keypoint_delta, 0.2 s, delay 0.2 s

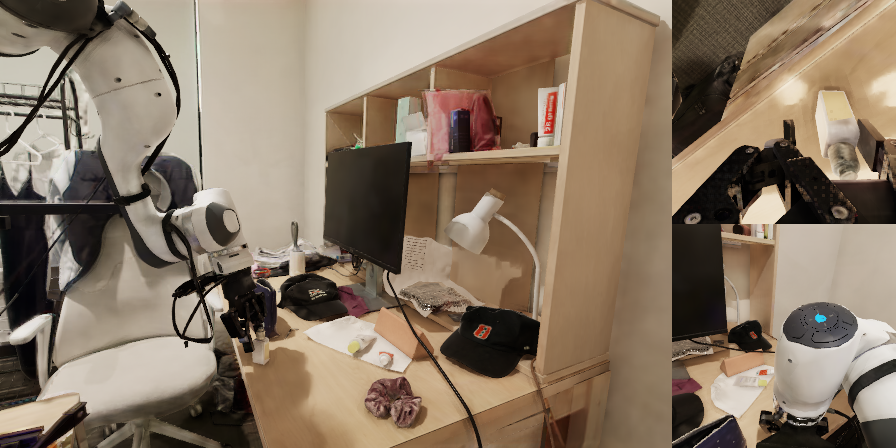R -174 366 683, 29 95 -9, 28 1 96, 49. Camera 418, 0 14 99, 100 -2 0

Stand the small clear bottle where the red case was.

R509510507502500505500499496
